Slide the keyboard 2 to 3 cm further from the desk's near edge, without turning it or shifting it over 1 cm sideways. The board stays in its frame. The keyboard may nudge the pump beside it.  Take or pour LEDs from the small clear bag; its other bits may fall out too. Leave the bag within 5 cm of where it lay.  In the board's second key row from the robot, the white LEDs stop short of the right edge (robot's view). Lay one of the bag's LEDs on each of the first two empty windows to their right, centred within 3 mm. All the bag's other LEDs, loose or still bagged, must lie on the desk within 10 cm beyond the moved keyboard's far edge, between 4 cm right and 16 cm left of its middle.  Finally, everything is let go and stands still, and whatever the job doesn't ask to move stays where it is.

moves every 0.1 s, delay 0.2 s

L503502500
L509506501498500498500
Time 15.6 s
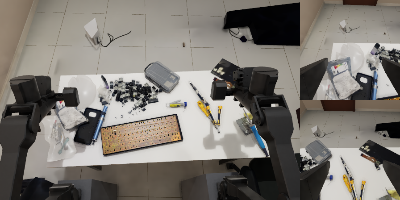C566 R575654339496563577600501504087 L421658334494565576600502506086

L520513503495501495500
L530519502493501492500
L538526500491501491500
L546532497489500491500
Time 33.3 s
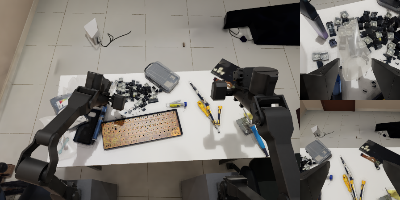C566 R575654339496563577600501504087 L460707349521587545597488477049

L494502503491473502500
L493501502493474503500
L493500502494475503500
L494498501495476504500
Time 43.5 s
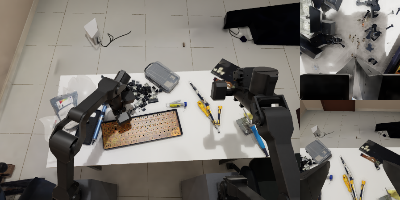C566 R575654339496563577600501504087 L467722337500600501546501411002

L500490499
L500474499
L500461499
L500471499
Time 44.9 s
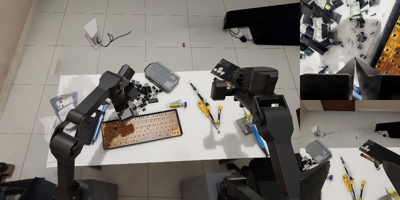C566 R575654339496563577600501504087 L477711336499600504541504409002

L591506459504513499500
L583506455504512498500
L565505458503509498500
L540503471502506499500
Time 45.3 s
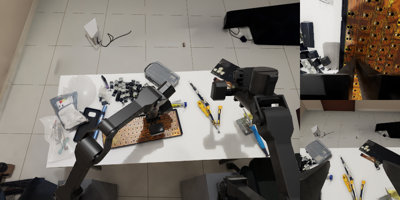C566 R575654339496563577600501504087 L513714321502600509523508403002

L516502488
L502500498
hold
hold
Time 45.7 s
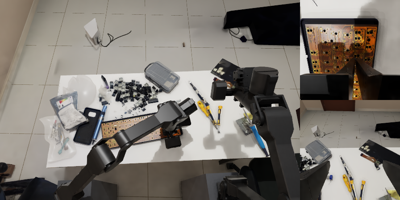C566 R575654339496563577600501504087 L523715314504599511519510402002

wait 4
L501502500
L501503500
L500505499
L499506498
L500505499
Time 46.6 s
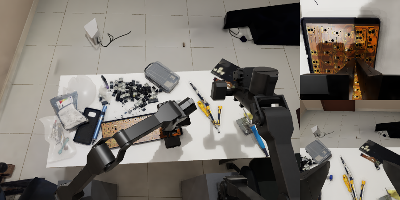C566 R575654339496563577600501504087 L523716314504599511518510402002

L501503499
hold
hold
hold
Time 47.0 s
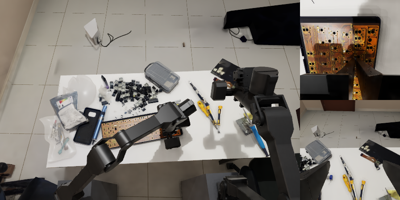C566 R575654339496563577600501504087 L523717313504599511518510402002

hold
hold
L500500500500499500511
L500501500500500500511
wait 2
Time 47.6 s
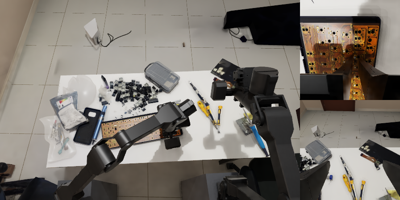C566 R575654339496563577600501504087 L523718313504599511519510402014

hold
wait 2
L500496499
L499491500
L497475497
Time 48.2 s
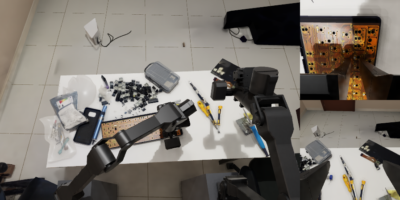C566 R575654339496563577600501504087 L523718313503599511519510402013

L493461495
L495471497
L499490499
hold
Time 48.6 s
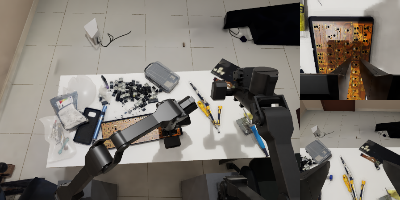C566 R575654339496563577600501504087 L521706312504599511519510402013

hold
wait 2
L494501506499499500500
L477505522499496500500
L453512540498493502500
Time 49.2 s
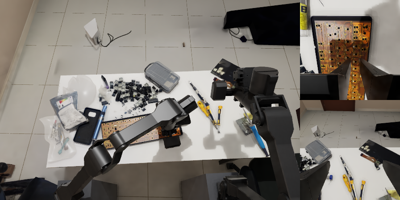C566 R575654339496563577600501504087 L520707313503599511519510402013

L432517549497490502500
L418518550496489502500
L413520541496489501500
L418518530496490501500
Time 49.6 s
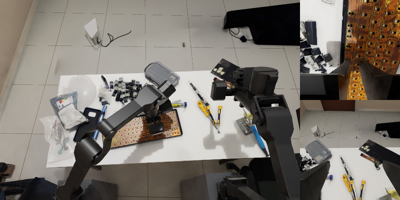C566 R575654339496563577600501504087 L496713330500600507531506405013

L433515518497491500500
L458509508498495500500
L484503502
L498500500
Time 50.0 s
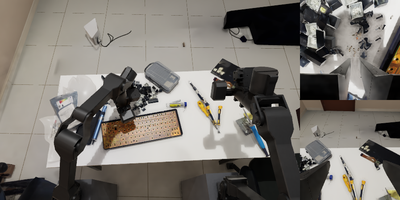C566 R575654339496563577600501504087 L468718339499600502543502410013

hold
hold
hold
hold
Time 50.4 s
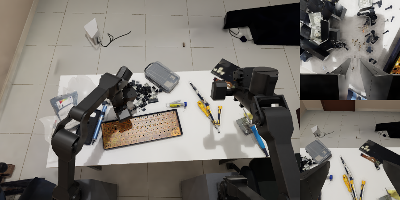C566 R575654339496563577600501504087 L468718339499600502542502409013

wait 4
L500502500
L500503500
L499505499
L499505499
L500506499
L500505499
L500505500
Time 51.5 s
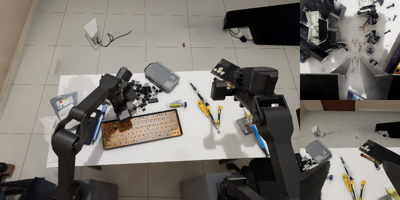C566 R575654339496563577600501504087 L468720339499600502542502409013

L500506499
L500506499
L500506499
L500503499
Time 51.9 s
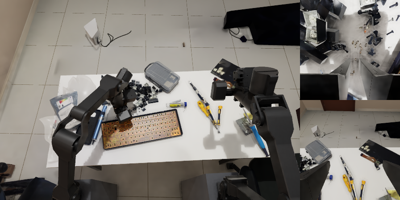C566 R575654339496563577600501504087 L468722339499600502542502409013

hold
hold
hold
L500501500500500500487
L500501500500500500487
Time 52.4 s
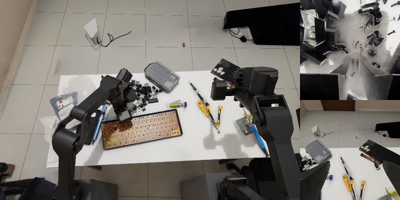C566 R575654339496563577600501504087 L468722339499600502542502409013

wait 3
L500496500
L499491499
L499475500
L500460499
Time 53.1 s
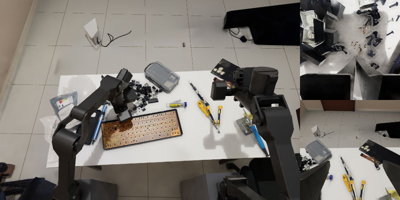C566 R575654339496563577600501504087 L468720339500600502542502409000

L500471499
L500490500
hold
hold
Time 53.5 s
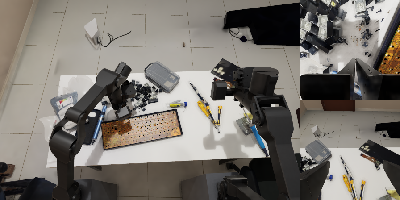C566 R575654339496563577600501504087 L468711339500600502542502409000

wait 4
L509500500
L531501498502503500500
L561502492505507499500
L585503481506510497500
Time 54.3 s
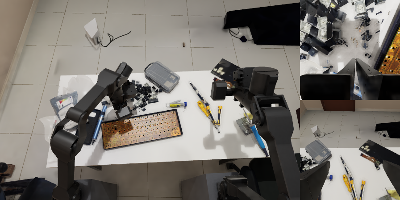C566 R575654339496563577600501504087 L473711339499600502541502409000

L598505470506511496500
L599504459506511496500
L589505452505511495500
L570504455504509495500
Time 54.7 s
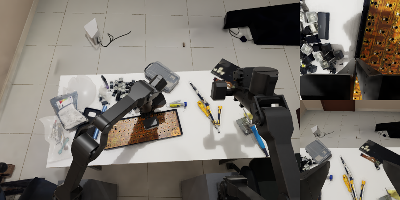C566 R575654339496563577600501504087 L509714327504599510527509404000

L543502470503505497500
L517500488
L503499499
hold
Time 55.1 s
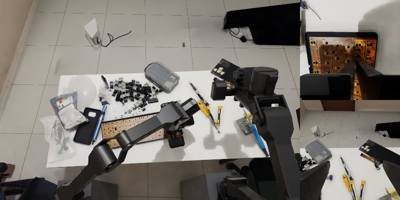C566 R575654339496563577600501504087 L528715314510599514519512403000

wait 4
L501502499
L500504500
L500505499
L501503499
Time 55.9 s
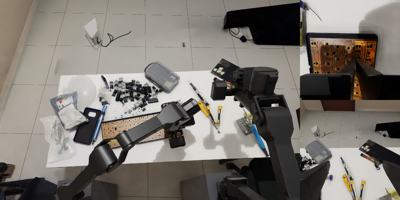C566 R575654339496563577600501504087 L528716314509599514519512403000

L500505499
L500503499
hold
hold
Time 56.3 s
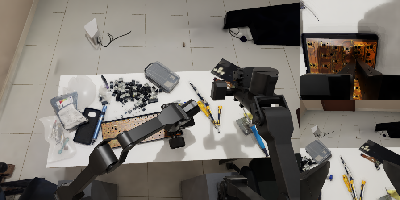C566 R575654339496563577600501504087 L528718314509599514519512403000

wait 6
L501500500500500500514
L501500500500500500513
L500499500500500500510
hold
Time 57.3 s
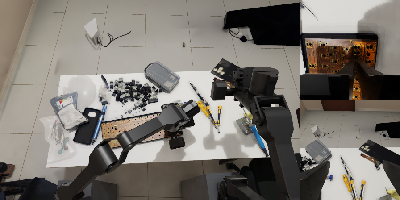C566 R575654339496563577600501504087 L528717314510598514519512403016

hold
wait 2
L500495500
L500491501
L496475498500500500540
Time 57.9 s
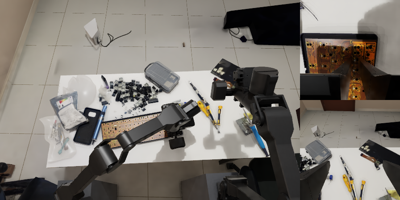C566 R575654339496563577600501504087 L528717314509599514519512403011

L492462495500500500540
L489456492501500498525
L486457490502500497500
L491474494502500497500
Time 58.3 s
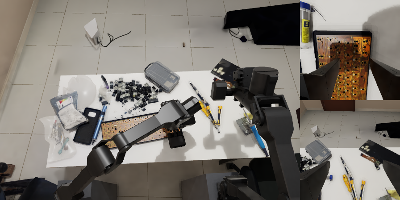C566 R575654339496563577600501504087 L526704313510598515519513403052

L497492497
hold
hold
hold
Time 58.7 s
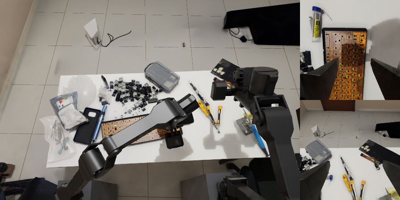C566 R575654339496563577600501504087 L524697311513598517520514403051

hold
hold
hold
hold
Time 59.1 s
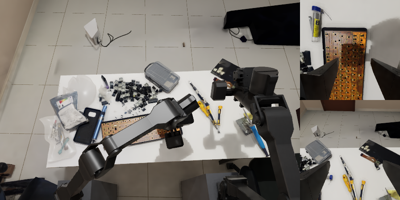C566 R575654339496563577600501504087 L524697311513598517520514403051

hold
hold
hold
hold
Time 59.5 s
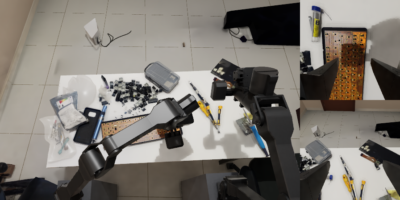C566 R575654339496563577600501504087 L524697311513598516520514403051

hold
hold
hold
hold
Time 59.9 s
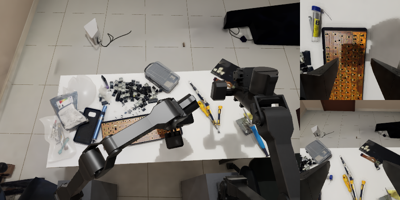C566 R575654339496563577600501504087 L524697311513598516520514403051

done
